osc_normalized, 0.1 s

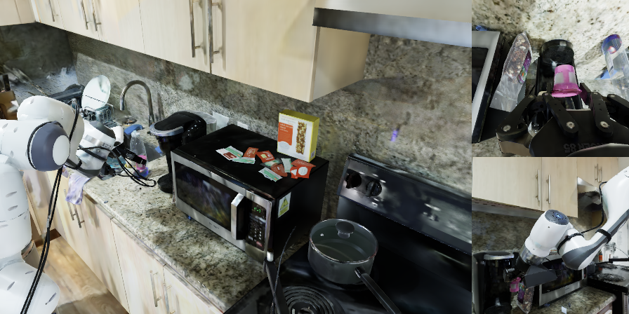R 686 156 207, 69 -23 -69, 32 95 0, 51. Camera -332 -715 925, 80 35 -48, 40 -92 0

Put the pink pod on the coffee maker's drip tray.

[0.036, -0.004, -0.077, 0.000, 0.000, 0.000, 0.75]
